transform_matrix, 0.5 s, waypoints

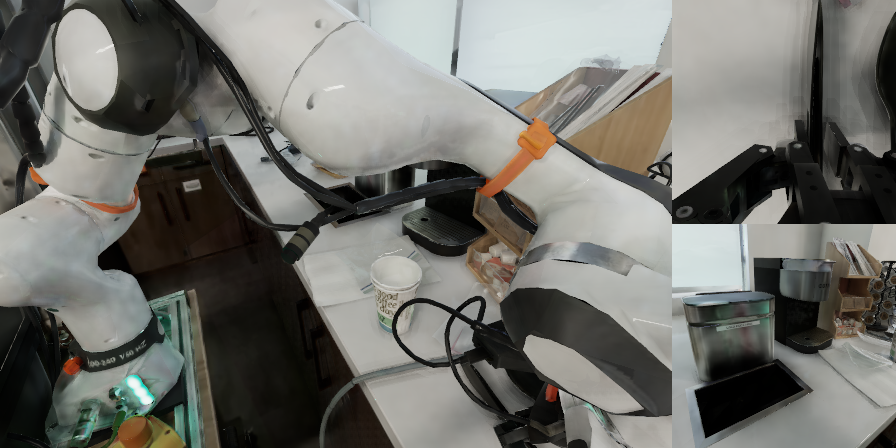R 481 -412 21, 7 42 -90, 99 -14 1, 20. Camera 196 -546 480, 34 80 -49, 90 -43 -8
matrix: 0.126 0.990 0.065 0.481 0.896 -0.142 0.420 -0.412 0.425 0.005 -0.905 0.021; gripper: 0.020

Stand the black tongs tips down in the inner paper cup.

matrix: 0.129 0.991 0.031 0.475 0.969 -0.133 0.208 -0.384 0.210 0.004 -0.978 0.147; gripper: 0.000
